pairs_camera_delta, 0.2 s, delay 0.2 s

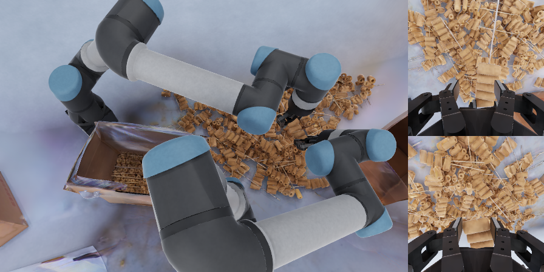R 336 16 901, -25 -2 97, -94 23 -24, 41. L 282 -52 869, 5 34 94, 87 -48 12, 52. Camera 1107, 0 -42 -91

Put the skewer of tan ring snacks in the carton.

R: position x=+0 y=+0 z=+0 grip=-1 | L: position x=+14 y=-9 z=+13 rotation rx=+0.6 ry=+0.6 rz=+1.4 grip=-1
